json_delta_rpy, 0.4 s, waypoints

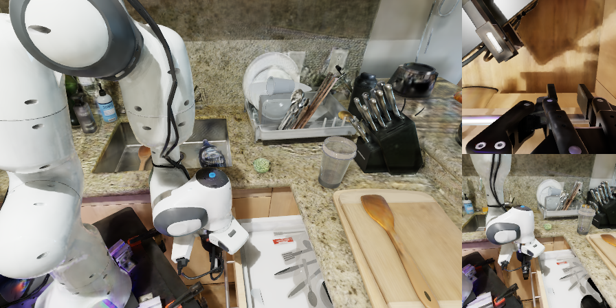R 280 -109 65, -1 0 -100, 59 80 -1, 29. Camera 53 -447 779, 51 61 -61, 77 -64 0

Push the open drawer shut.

{"arm": {"position": {"x": 18.1, "y": -13.1, "z": -4.5}, "rotation": {"roll": -0.3, "pitch": -0.7, "yaw": 0.7}}}
